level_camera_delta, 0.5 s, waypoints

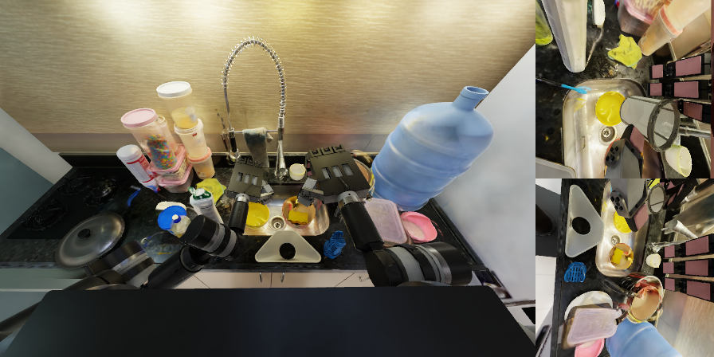R 146 447 360, -73 48 49, 64 20 74, 79, tips -28 90 163, -5 173 197, -11 196 172, -9 215 142. L -53 579 453, 71 54 45, 61 -15 -78, 56, tips -28 -97 157, -3 -174 182, -32 -173 141, -32 -191 113. Base. Camera 724, 0 74 67, 100 0 0

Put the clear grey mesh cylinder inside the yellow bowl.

R500500500500500500499t500500500i500500500m500500500 L505676509492500506499t500500500i499499501m500500500r500500500 B500500500
